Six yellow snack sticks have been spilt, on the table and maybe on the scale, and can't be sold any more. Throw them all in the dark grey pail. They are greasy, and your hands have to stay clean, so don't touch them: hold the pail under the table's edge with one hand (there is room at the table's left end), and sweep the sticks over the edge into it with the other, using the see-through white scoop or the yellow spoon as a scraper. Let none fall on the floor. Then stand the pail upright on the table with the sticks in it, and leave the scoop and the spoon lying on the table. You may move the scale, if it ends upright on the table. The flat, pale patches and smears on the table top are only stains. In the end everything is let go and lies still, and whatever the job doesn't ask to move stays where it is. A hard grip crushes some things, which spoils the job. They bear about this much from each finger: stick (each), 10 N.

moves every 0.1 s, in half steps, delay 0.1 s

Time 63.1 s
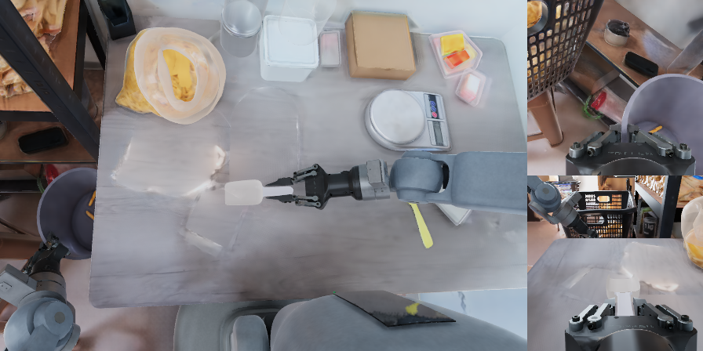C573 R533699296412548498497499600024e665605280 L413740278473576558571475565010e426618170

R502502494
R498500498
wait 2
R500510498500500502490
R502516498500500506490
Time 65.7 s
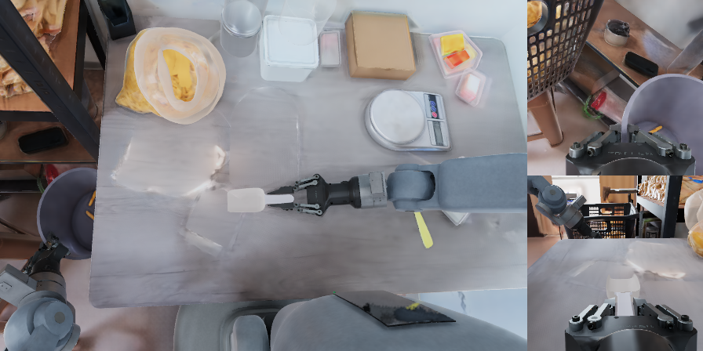C573 R535709294408538497496500600024e658608287 L413740278473576558571475565010e426618170

R502504500
R502504500
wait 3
L476502498
L452502498
L428502496
L422500498
L448500496
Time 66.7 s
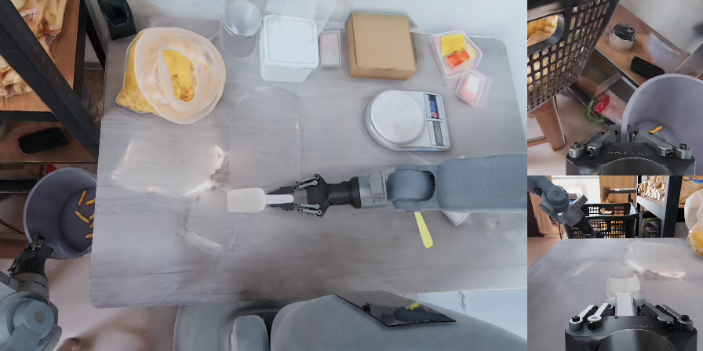C573 R535709294408538497496500600024e658608287 L404740278474577559572475565010e426617170

L466464497e507482483
L476430498e513464467
L480396504
L496384504
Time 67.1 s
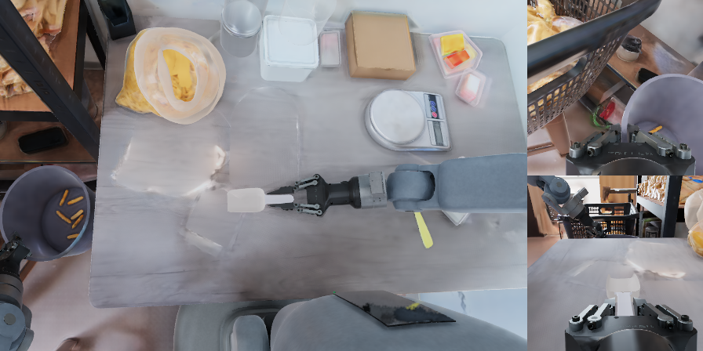C573 R535709294408538497496500600024e658608287 L396731277473577558571476566010e427612166

L506382502
L506380504
L504380506e542476453
L502380506502504502492e539482457
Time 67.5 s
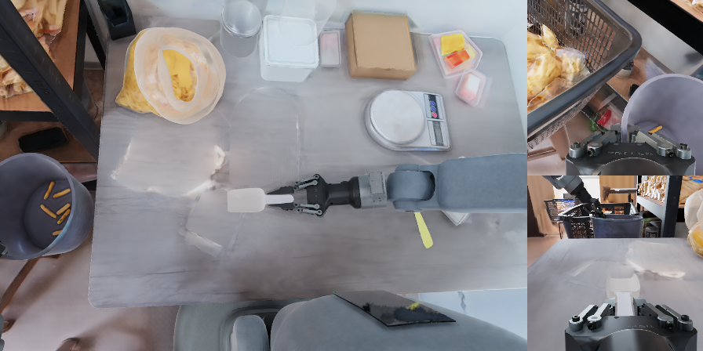C573 R535709294408538497496500600024e658608287 L396707277473577558571476566010e434603157

L499380512504512502492
L495382514502516500492
L513390519500522500492
L532400525502528502492e502440500
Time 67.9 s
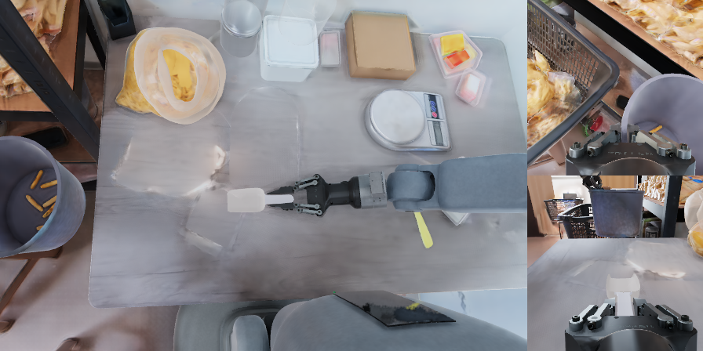C573 R535709294408538497496500600024e658608287 L397683279479577561577475559010e439598151

L556444524502528500492e498442506
L565484519498524500492
L573502518498524500492
L545498516500514500492
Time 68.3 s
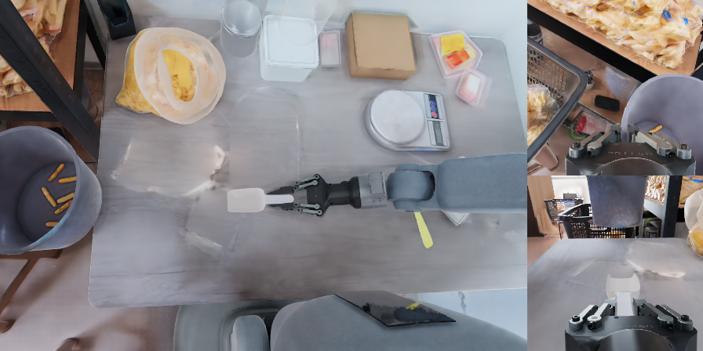C573 R535709294408538497496500600024e658608287 L410673284491576564588476541010e439590152

L545502514500512498492
L557504516500518500492
L577506520500522498492e487488513
L553504512500514498492e489488511
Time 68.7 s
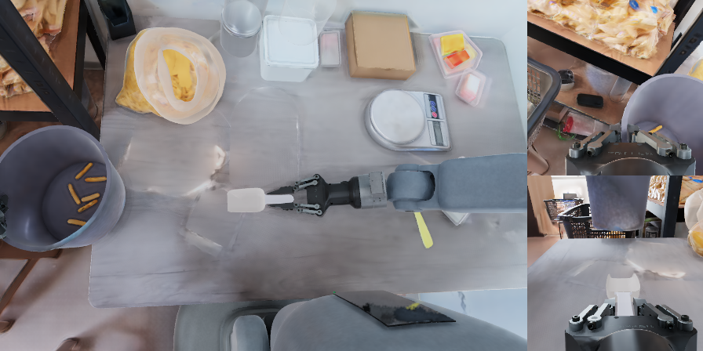C573 R535709294408538497496500600024e658608287 L419674287497576565591476532010e438590153

L549504514500514500492
L559504519500518500492
L577504522500522498492
L551504512500514498492
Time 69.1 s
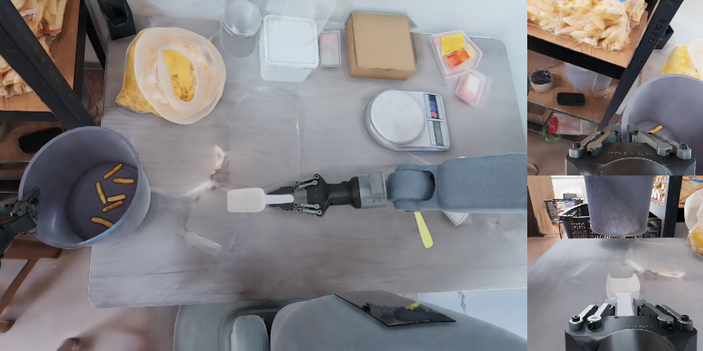C573 R535709294408538497496500600024e658608287 L432675291507576565595476519010e435589156

L551508510500514498492
L559510513500516500492
L569510515498518498492
L549508512498512500492
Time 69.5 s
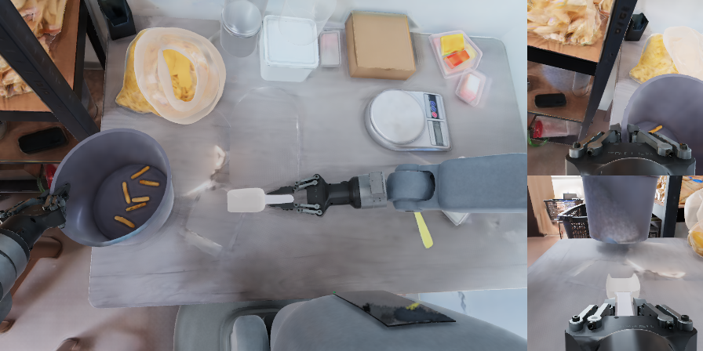C573 R535709294408538497496500600024e658608287 L442676294513576564596475510010e432589159

L530518506500506500492
L524524502e491514509
L522526500498504498492e491516507
L520518504
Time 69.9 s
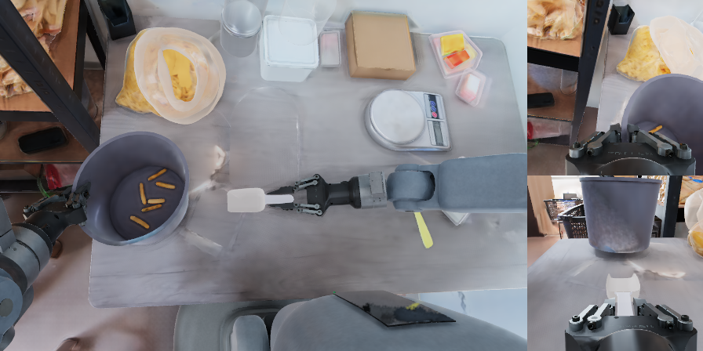C573 R535709294408538497496500600024e658608287 L448679295516576563597476505010e429590162

L514514503
L510512501
L508506501
L504506500
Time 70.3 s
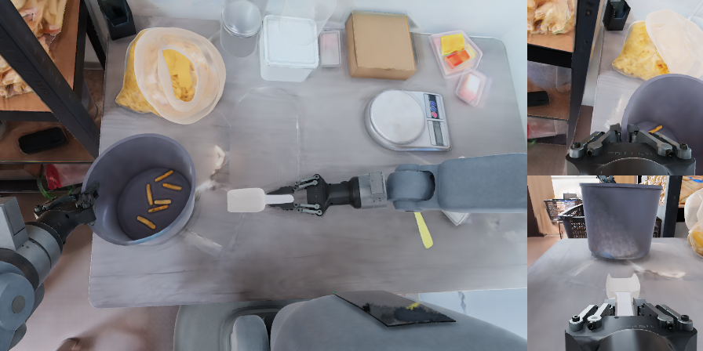C573 R535709294408538497496500600024e658608287 L451682295517576562597475504010e428592164

L502510500
L500512500
L498512500
L498512500e498512500
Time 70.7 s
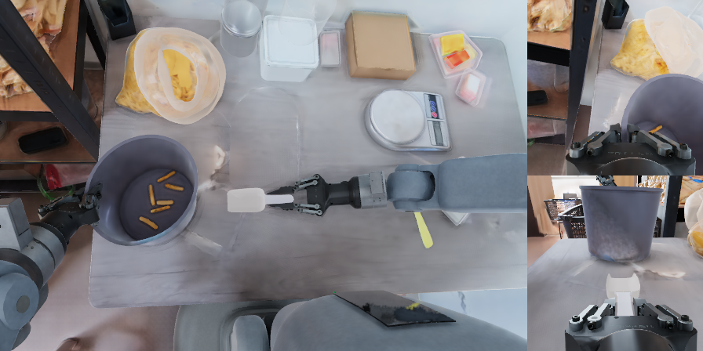C573 R535709294408538497496500600024e658608287 L451683295517576563597475504010e427592164

L500510498e500512498
L498506498
L498504498
L498504496
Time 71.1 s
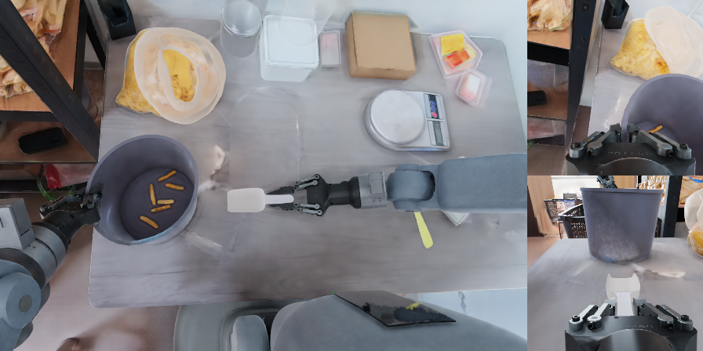C573 R535709294408539497496500600024e658608287 L452684296517576563597475504010e427593165

L498504496
L498504498
L498504498
L498504498
L498504498
L498504498
L498504498
L498504498
L498504498
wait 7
R500500500500500502528 L498502498500502500533
R500500500500500502528 L498502498500502500533
R496496500500500502524 L500500500500500500527
R492488499502500504507 L504496502500500500510
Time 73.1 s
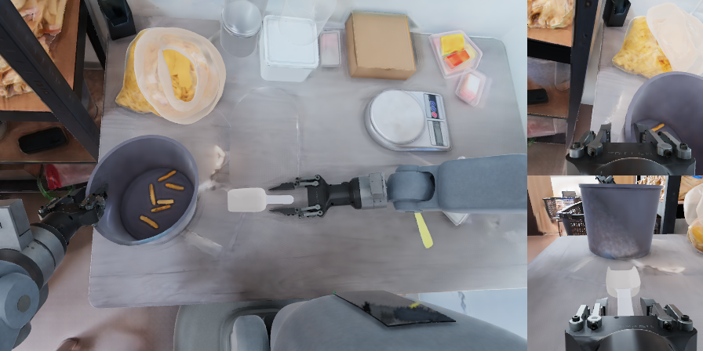C573 R536711294408539497497501600047e658608287 L451685295517576562597475504036e427593165

R494488500 L504496502
R496492500 L502496502
hold
hold
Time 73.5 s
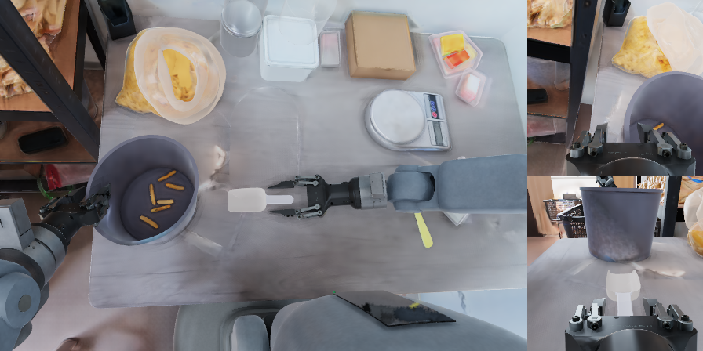C573 R535709294408538497497500600051e658608287 L451685295517576562597475504042e428593164

R502490500 L498488494
R506480500 L495480486
R510476501 L493478481
R508484501 L497486488
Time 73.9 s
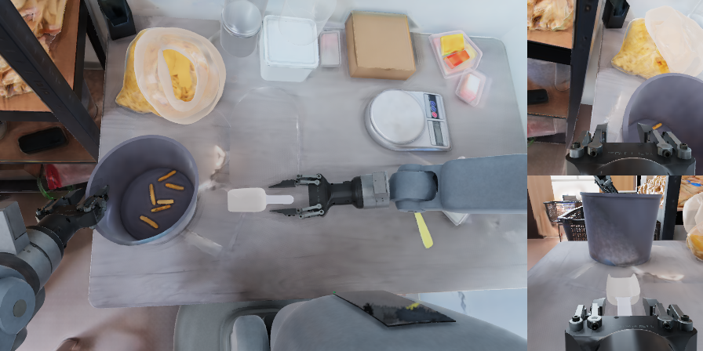C573 R536707294407537497497500600051e659607286 L451682293517576562597475504042e429593162

R506488500 L497486488
R506488500 L497480484
R506486500 L493478481
R506486500 L495478484
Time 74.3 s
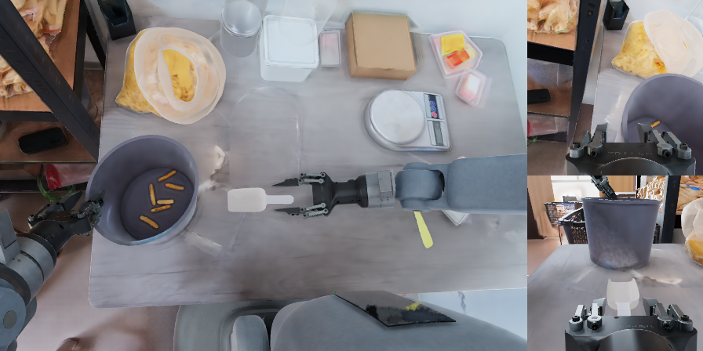C573 R537704294407537497497500600051e661605285 L450678291517576562597475504042e433591158

R506486500 L495478484
R506488500 L497476484
R504492500 L499486490e513478491
R506492500 L499484492e511478493
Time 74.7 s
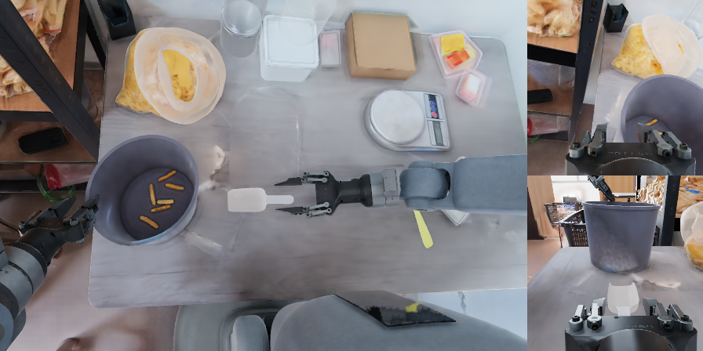C573 R537701294407537497497500600051e662602283 L449674288517576562597475504042e437590153

R508488501 L499478490
R508486503 L497472490
R506484502 L499472490
R506486500 L497474490
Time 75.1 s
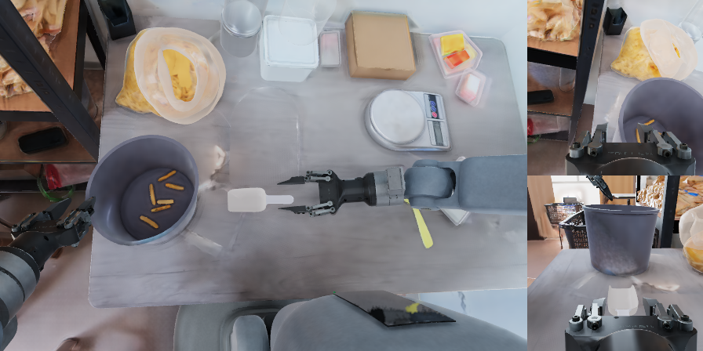C573 R539698294407537497497500600051e664601282 L449669286517576562597475504042e440587151

R506488500 L499478492e515478493
R508484501 L498476494e515474493
R510478501e522490478 L499474492
R508478501e522494478 L497476492
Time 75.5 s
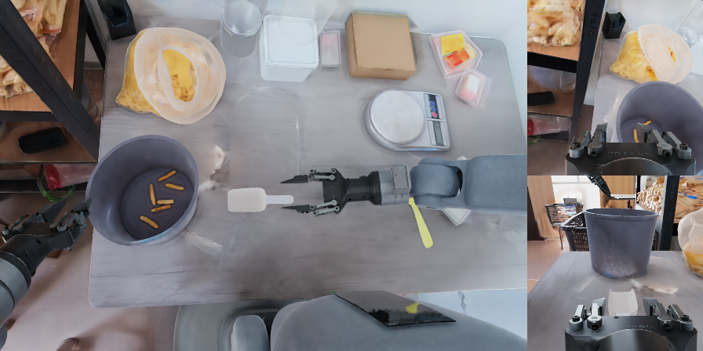C573 R540695294407538497497500600051e666598280 L448663284517576562597475504042e443584149

R502486502 L498488496
R500494502
hold
hold
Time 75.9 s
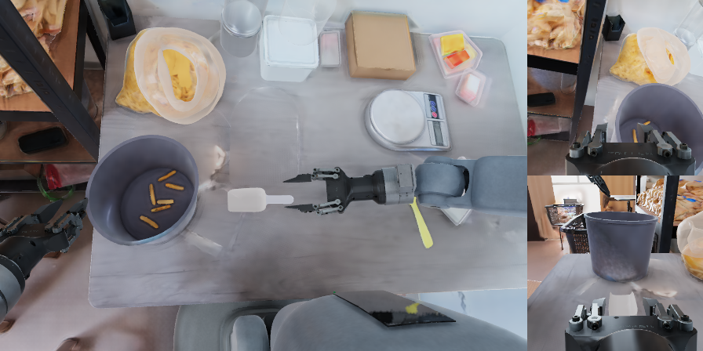C573 R540693294407538497497500600051e668598278 L448662284517576562597475504042e444583149

hold
hold
hold
hold
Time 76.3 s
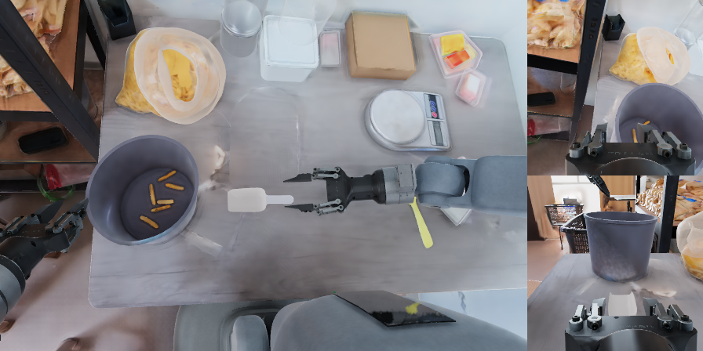C573 R541693294407538497497500600051e668598278 L448662284517576562597475504042e444583149

hold
hold
hold
hold
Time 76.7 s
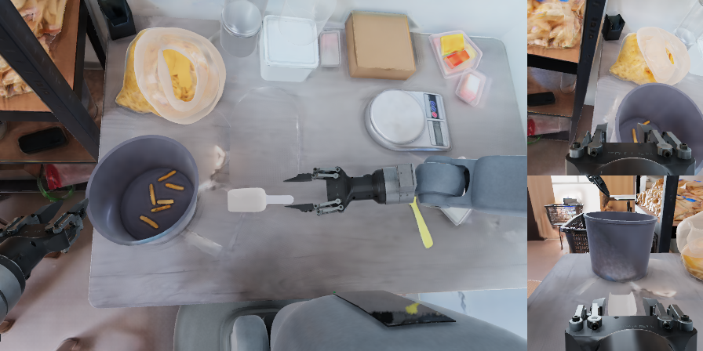C573 R541693294407538497497500600051e668598278 L448662284517576562597475504042e444583149

hold
hold
hold
hold
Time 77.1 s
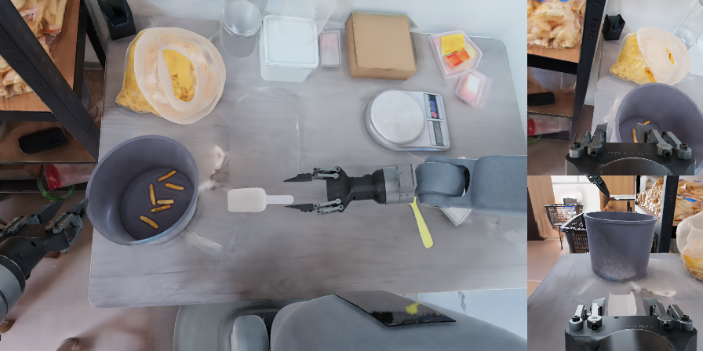C573 R541693294407538497497500600051e668598278 L448662284517576562597475504042e444583149

done
